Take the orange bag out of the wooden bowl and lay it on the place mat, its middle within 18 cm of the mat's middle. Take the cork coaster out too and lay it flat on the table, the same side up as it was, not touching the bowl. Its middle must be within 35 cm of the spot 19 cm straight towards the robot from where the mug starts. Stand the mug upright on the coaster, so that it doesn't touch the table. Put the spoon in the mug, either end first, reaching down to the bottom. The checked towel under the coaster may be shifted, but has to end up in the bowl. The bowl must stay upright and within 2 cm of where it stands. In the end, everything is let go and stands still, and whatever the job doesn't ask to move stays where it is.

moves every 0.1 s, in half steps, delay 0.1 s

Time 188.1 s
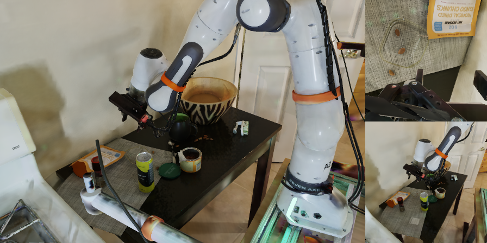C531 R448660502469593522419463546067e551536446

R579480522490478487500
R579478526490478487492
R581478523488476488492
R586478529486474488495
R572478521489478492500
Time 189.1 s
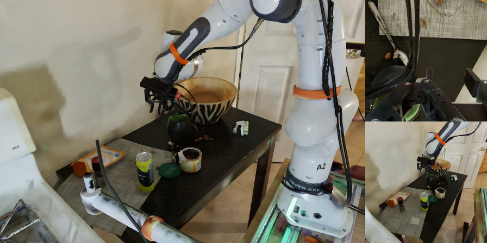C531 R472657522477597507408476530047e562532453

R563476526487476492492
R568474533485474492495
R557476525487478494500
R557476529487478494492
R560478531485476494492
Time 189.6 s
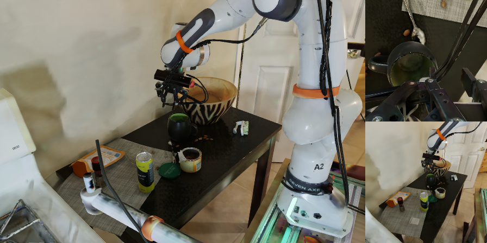C531 R484655531481598501404481521038e566532456

R565478538485474492494
R552482530485478496500
R552486534485478496492
R552488536485476494492
R560488543483474495495
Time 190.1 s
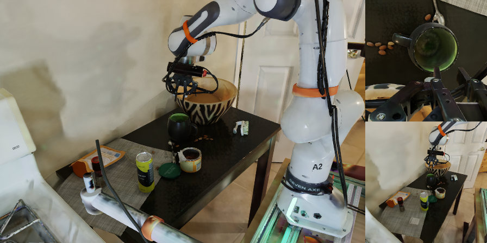C531 R495651540486599494402487511025e568533459

R546488535485478496500
R551488540487476494492
R556488544487474494492
R563486551487472492494
R551488540487478494500
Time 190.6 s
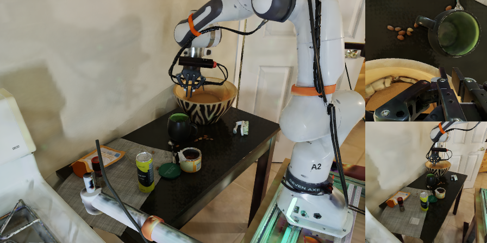C531 R505650549490599487400490501015e569535464

R554488544487476494492
R558488545487474492492
R565484552486472490495
R551486542487478494500
R552498544487476494493
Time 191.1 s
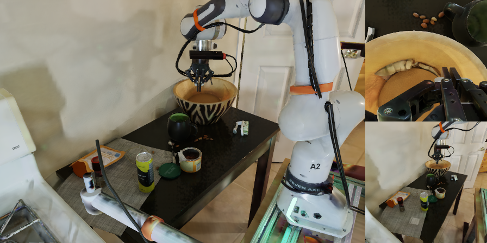C531 R517648559497598481401495491006e570540471

R556508546485472492493
R547512537487472492493
R538536532487474492500
R529552526487478494500
R521558517487480496500
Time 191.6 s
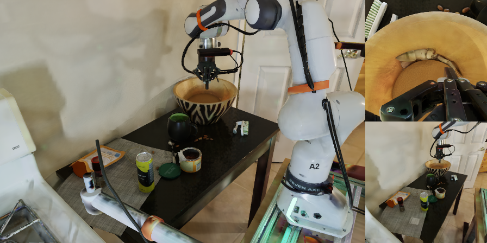C531 R526651567503597477402499480000e569546478

R516558512489482496500
R513548506489484498500
R509534503491486497500
R506524501492488499500
R506516499494488499500
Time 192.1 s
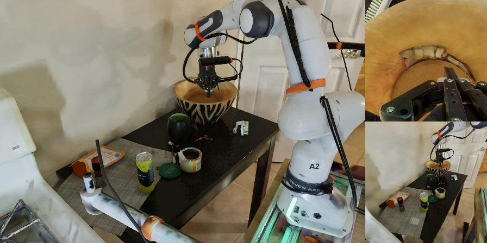C531 R528662570507596473404500474000e567553484

R506512499494488499500
R508510497494490499500
R506510497494490499500
R506512497494490499500
R505508495494490499500
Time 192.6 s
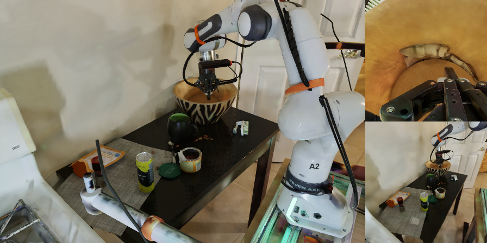C531 R529666570509596472404500471000e567556486

R505504495494492499500
R505498495496492499500
R505494493496492501500
R503490493496492501500
R503490493496492501500
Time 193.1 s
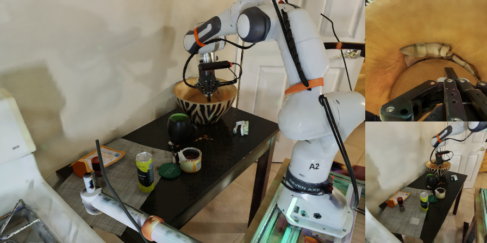C531 R529668571509596472405501470000e566558487

R503490491496494501500
R503492493
R503496493
R501498496
hold
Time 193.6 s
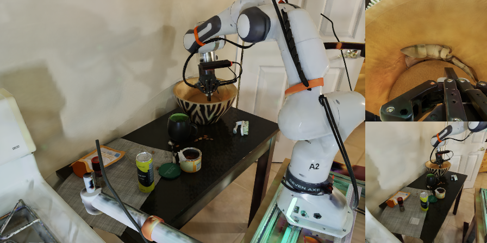C531 R529667570510595471405500467000e566558487

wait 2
R510508476489500496500
R517516457478500491500
R516518459481500493500
R513524466481500493500
R510528472481500493500
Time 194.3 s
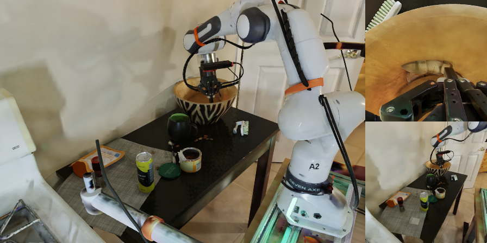C531 R532668564513592463406500467000e566558487

R508528474481500495500
R503526481485500496500
R500528490489500498500
R497526494491500497500
R496526499494500499500
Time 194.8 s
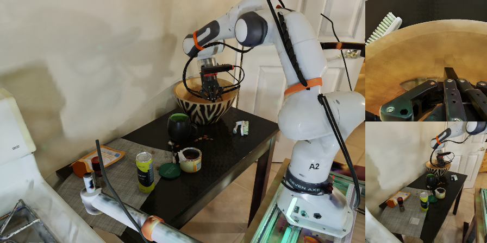C531 R534671558517587454406501467000e565562489

R496526499494500499500
R496526499494500499500
R496526499
R494520503
R494514503
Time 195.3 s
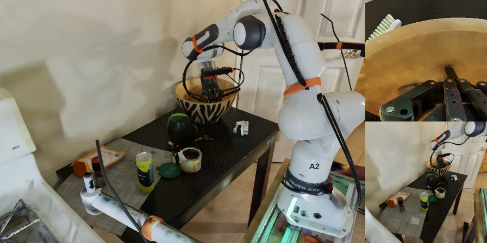C531 R535674557518585451406501466000e565565491

R494512503
R494510503
R494510503
R494510503
R494510501
R494508501
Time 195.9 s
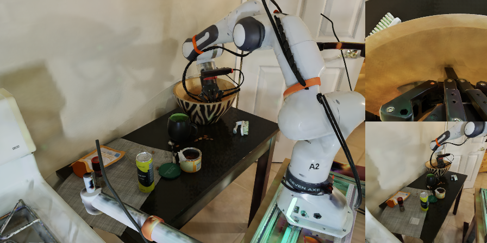C531 R535675557518585450406500466000e565566491

R496504501
R496502499
R496500499
R498498498
R498498498
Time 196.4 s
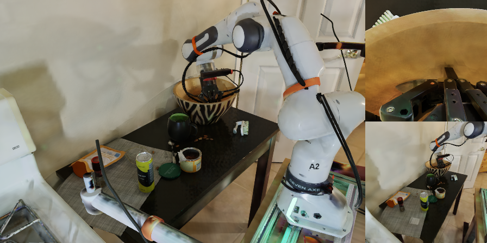C531 R534676558518585450406500466000e564567492

hold
hold
hold
R500504500
R500510502
